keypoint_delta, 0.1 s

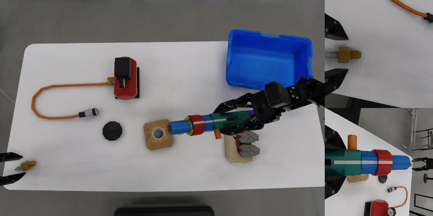R 162 647 137, -78 61 -16, -20 0 98, 46. L -509 813 13, 47 87 17, 35 0 -94, 54. Camera 849, -1 96 27, 100 1 0

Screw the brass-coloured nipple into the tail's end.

R500500500498500510502500489 L504507501502500495499500504
